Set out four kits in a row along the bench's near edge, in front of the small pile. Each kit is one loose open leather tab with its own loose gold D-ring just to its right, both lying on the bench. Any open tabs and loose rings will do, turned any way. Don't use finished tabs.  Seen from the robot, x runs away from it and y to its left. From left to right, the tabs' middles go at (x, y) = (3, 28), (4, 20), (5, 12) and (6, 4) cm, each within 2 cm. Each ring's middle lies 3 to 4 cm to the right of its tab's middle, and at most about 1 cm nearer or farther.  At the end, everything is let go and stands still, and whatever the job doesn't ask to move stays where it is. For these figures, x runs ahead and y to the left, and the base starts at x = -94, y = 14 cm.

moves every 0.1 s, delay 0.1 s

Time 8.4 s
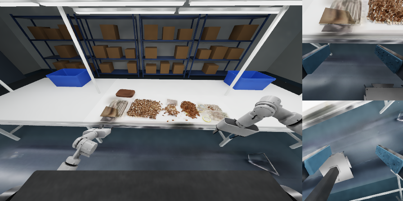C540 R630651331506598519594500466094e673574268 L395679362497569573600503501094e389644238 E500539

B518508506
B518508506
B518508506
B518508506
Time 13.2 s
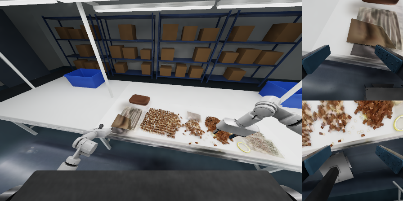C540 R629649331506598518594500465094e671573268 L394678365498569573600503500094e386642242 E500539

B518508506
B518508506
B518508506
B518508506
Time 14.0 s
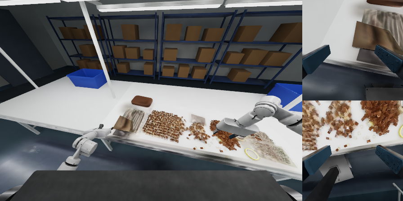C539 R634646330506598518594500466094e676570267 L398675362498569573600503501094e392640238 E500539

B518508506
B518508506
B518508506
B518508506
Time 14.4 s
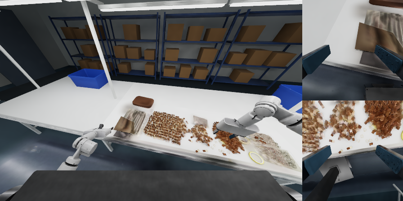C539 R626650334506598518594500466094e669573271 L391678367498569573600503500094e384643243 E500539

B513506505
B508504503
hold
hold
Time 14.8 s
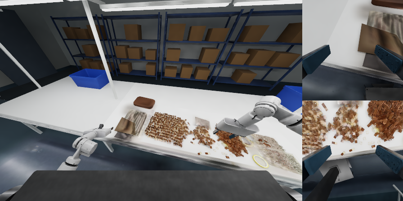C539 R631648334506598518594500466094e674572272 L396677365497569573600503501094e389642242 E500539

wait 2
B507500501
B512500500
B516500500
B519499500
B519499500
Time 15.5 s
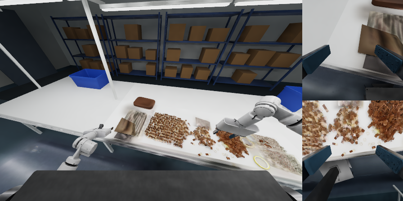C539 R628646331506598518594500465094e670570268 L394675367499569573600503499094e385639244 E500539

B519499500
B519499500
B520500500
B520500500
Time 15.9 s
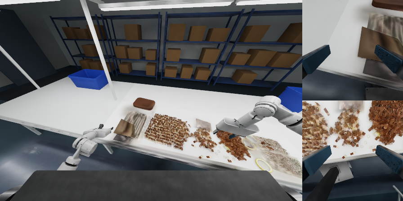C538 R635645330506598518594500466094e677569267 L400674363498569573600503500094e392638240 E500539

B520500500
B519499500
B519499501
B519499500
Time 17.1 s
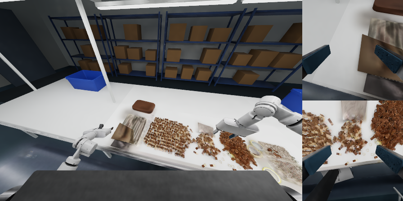C539 R632646333506598518594500466094e675569271 L397674366498569573600503501094e390639242 E500539

B519499500
B519499500
B519499500
B515500500
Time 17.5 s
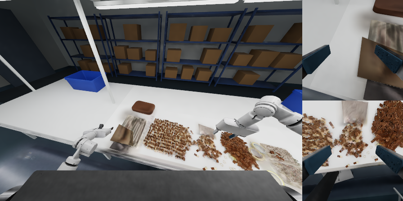C539 R628647332506598518594500465094e670571269 L393676367498569573600503500094e385640244 E500539

B510500500
hold
hold
hold
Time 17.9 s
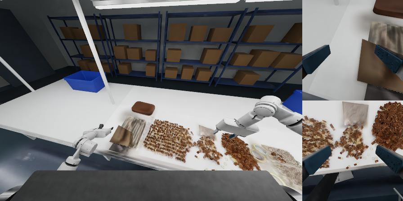C539 R630648332506598518594500466094e673572270 L395676364498569573600503501094e388641240 E500539

R496508505498496500460
R493516511497492500460
R485530522497489500460
R479541530496487500460
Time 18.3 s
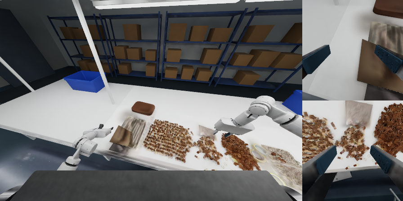C539 R628652335505599516596500474064e670575273 L395676364498569573600503501094e388641240 E500539

R474548535495486500470
R473550537495486500483
R473551537494485501494
R472551538494485501500
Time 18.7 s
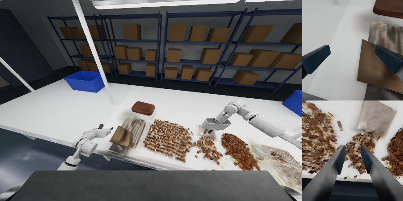C539 R619672351502599510600498495030e656587287 L395676364498569573600503501094e388641240 E500539

R473549535495486501500
R475547532496487501500
R483535521496489500500
R489525510497491500500
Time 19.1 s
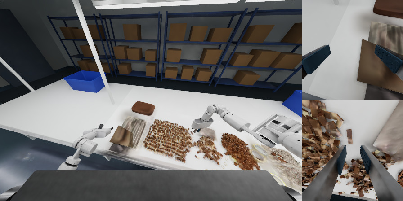C539 R609692364500600502599499517028e635595300 L395676364498569573600503501094e388641240 E500539

R494512504499496500500
R498503501
hold
hold
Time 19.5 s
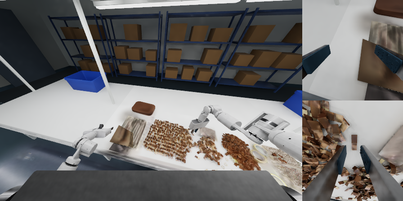C539 R607697366500600501597499522028e626596303 L395676364498569573600503501094e388641240 E500539

hold
R502506503
R503511505
R501512504
R500513502
R499508501
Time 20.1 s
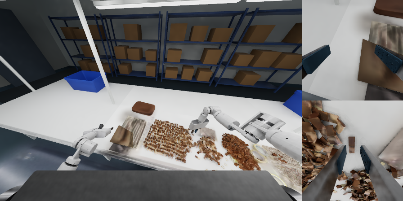C539 R609701368501600501598499522028e623596305 L395676364498569573600503501094e388641240 E500539

R499503500
hold
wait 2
R499501501
R498502501
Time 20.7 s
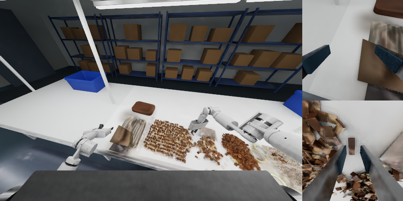C539 R609702368501600501598499522028e622597305 L395676364498569573600503501094e388641240 E500539

R498502500
R499502500
R499502500
R499502500
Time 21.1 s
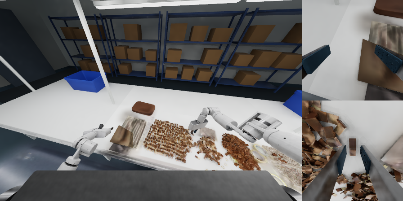C539 R608702368501600501598499522028e621597305 L395676364498569573600503501094e388641240 E500539

R500502500
R500503500
R500503500
R500503500
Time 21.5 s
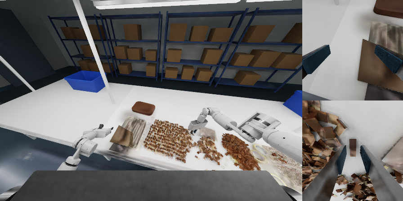C539 R608703368501600501598499522028e620597305 L395676364498569573600503501094e388641240 E500539

R500503500
R500503500
R500503500
R500503500
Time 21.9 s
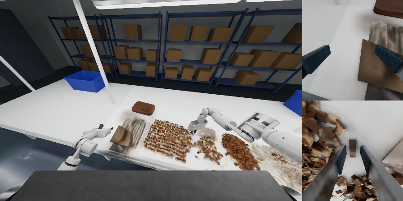C539 R608704368501600501598499522028e619597306 L395676364498569573600503501094e388641240 E500539

R500503500
R500503500
R500503500
R500503500
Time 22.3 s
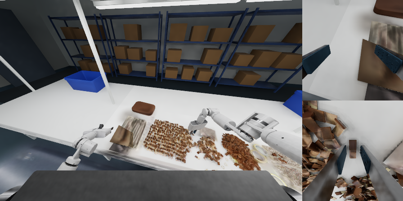C539 R608705368501600501598499522028e619597306 L395676364498569573600503501094e388641240 E500539

R500503500
R500503500
R500503500
R500503500
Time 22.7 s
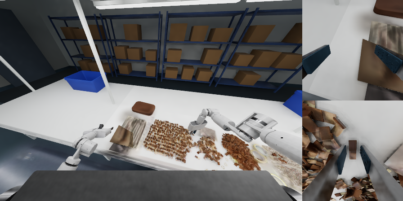C539 R608706368501600501598499522028e618597306 L395676364498569573600503501094e388641240 E500539

R500503500
R500500500
R500500500
hold
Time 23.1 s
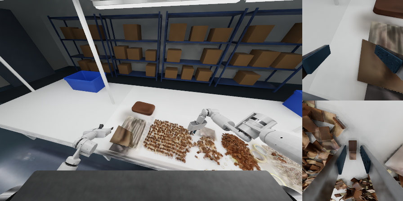C539 R608706368501600501598499522028e617597306 L395676364498569573600503501094e388641240 E500539

hold
hold
R500501500500500500495
R500501500500500500495
R500501500500500500490
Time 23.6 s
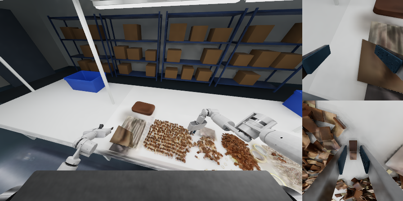C539 R607706368500600501598500522025e617597306 L395676364498569573600503501094e388641240 E500539

R501501500500500500490
R501501500500500500490
R501501500500500500491
R501500500500500500493
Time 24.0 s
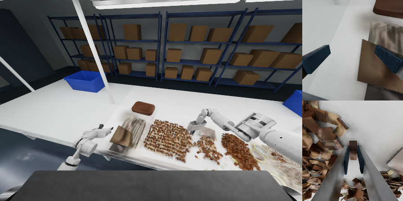C539 R607706368499600501598500522015e617597306 L395676364498569573600503501094e388641240 E500539

R501501500500500499494
R501492500500501499495
R500482500500501500495
R496473485500504500505
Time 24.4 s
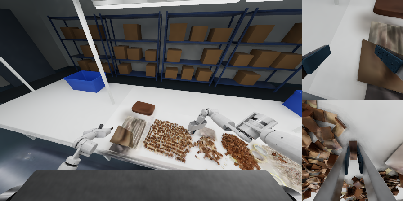C539 R608704368501600501598499521014e620597305 L395676364498569573600503501094e388641240 E500539

R490466471500507500500
R487480452499508500500
R483496441499510501500
R481502436499511501500
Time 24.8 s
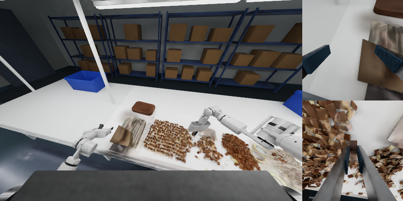C539 R602694354500600502600499509014e636599297 L395676364498569573600503501094e388641240 E500539

R480501437500511500500
R480501437500511500500e516517472
R480501438499512500500e511518473
R480501438499512500500
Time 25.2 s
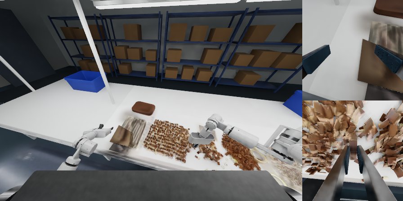C539 R592694324499600501599501488014e646605284 L395676364498569573600503501094e388641240 E500539

R479501439500511500500
R481511443499509500500
R483520448499508500500
R490524469500507500500
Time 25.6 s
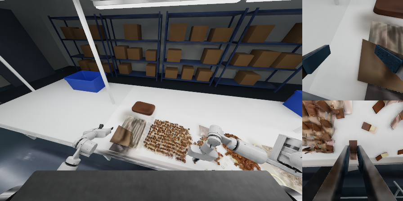C539 R585697303500600500597500474014e647610277 L395676364498569573600503501094e388641240 E500539

R496525489500505500500
R499517499
R499510499
R500505500
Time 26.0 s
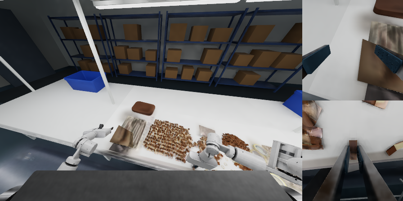C539 R584706297500600500595500468014e646615272 L395676364498569573600503501094e388641240 E500539

R500501500e502496504
Re502496504
hold
hold
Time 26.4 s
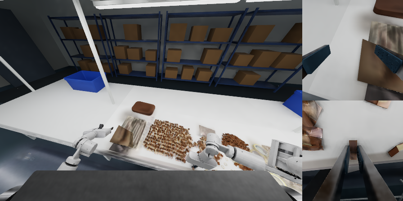C539 R583706297500600501595500468014e646614273 L395676364498569573600503501094e388641240 E500539

hold
R500500500500500500516
R500500500500500500516
R500492500500498500508
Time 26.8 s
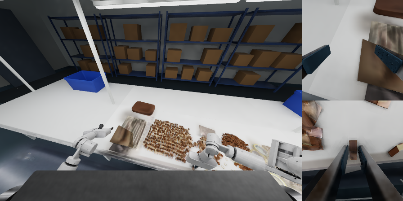C539 R583706297500600501595500468025e646614273 L395676364498569573600503501094e388641240 E500539

R501484500500496500500
R519480500500489500500
R537479500500482500500e535464501
R553488501500478500500e542456493
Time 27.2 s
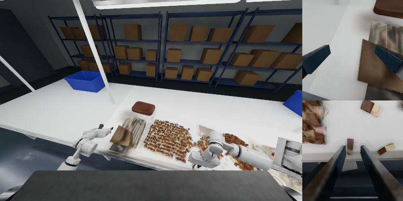C539 R588700297500600500598500480029e651608273 L395676364498569573600503501094e388641240 E500539

R560497502500474500500
R564500501500473499500
R563500500500473500500
R563500500500474500500
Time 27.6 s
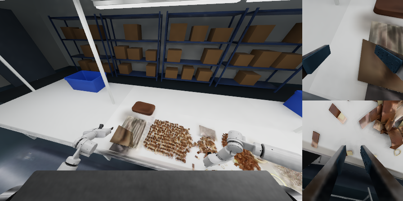C539 R612698297499600500598501522029e667591267 L395676364498569573600503501094e388641240 E500539

R563500500500475499500
R556507500500478499500
R549514500500480500500
R525518499500488500500
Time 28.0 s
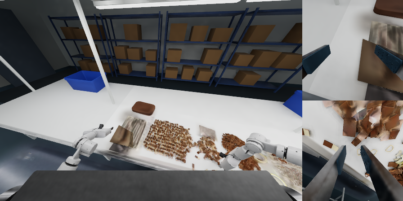C539 R637699298500600501582500557029e675580258 L395676364498569573600503501094e388641240 E500539

R506519499500496500500
R498512500
R500504500
hold
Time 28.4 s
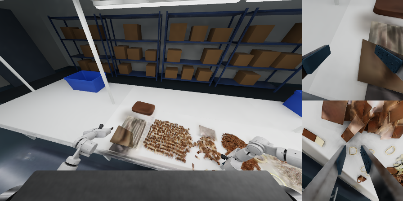C539 R641705298500600500578500562029e675581258 L395676364498569573600503501094e388641240 E500539

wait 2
R501501499
R501501498
R501502498
R501502498500501500500
R501502498
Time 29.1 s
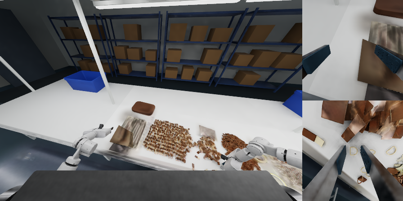C539 R641705298500600500578500563029e675581257 L395676364498569573600503501094e388641240 E500539

R502502497
R501502498
R501503500
R500503500
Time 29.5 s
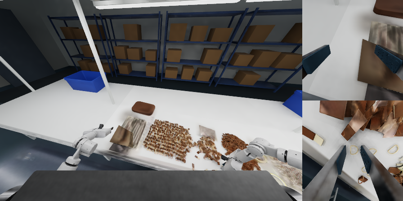C539 R642706297500600500578500562029e675581257 L395676364498569573600503501094e388641240 E500539

R500503500
R500500500
R500500500
R501500499
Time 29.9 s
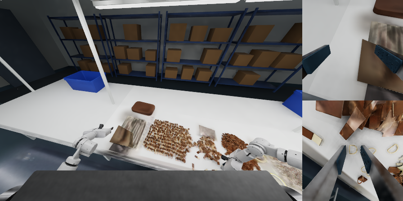C539 R642706297500600501578500562029e675581257 L395676364498569573600503501094e388641240 E500539

R500499500
hold
R500501500500500500495
R500502499500500500495
R500501499500500500490
R501500500500500500490
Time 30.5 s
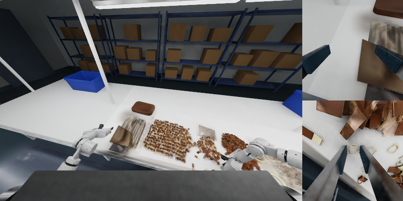C539 R642706297500600500578500562024e675581257 L395676364498569573600503501094e388641240 E500539

R501501500500500500490
R500501500500500500491
R501500500500500500492
R502501500500500499492
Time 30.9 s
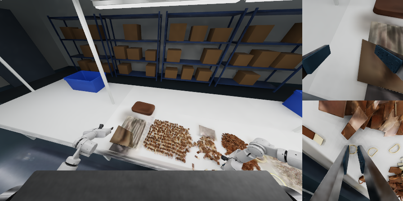C539 R641706297499600500579500562016e675580257 L395676364498569573600503501094e388641240 E500539

R500491500500502500495
R500482500500504500505
R483478499500513500500
R463477499500521500500
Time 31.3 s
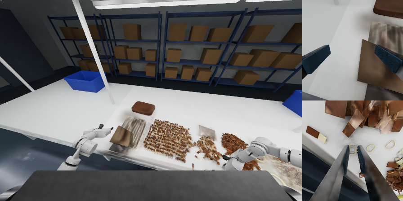C539 R641702296500600500583500556016e675579257 L395676364498569573600503501094e388641240 E500539

R447487498500525500500
R439497498500528500500
R435501497500529500500
R435501497501530500500
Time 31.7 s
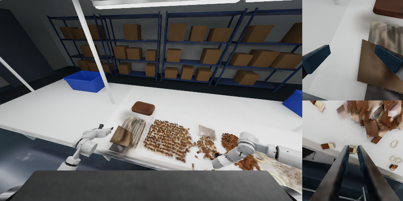C539 R619697295500600500598500517016e670587263 L395676364498569573600503501094e388641240 E500539

R437506497501528500500
R440511497500525501500
R462517498500519501500
R484521499500514500500
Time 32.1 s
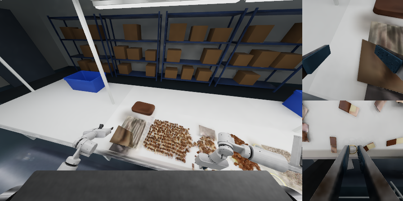C539 R594700294500600500597501477016e658603272 L395676364498569573600503501094e388641240 E500539

R496516499500507500500
R498510499e498499504
R500505500e500496506
hold
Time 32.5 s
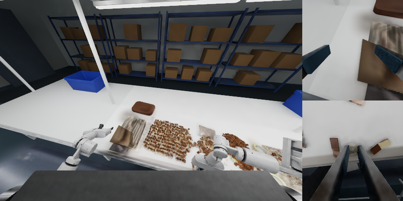C539 R592706293500600500595500468016e654607272 L395676364498569573600503501094e388641240 E500539

hold
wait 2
R498500500
R496500501
R497500501
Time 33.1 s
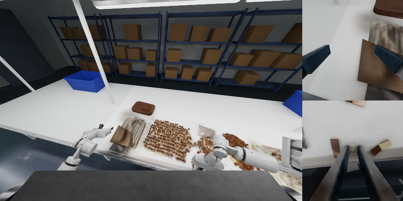C539 R591706294500600500595501468016e654607272 L395676364498569573600503501094e388641240 E500539

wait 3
R502501499
R503501499
hold
hold
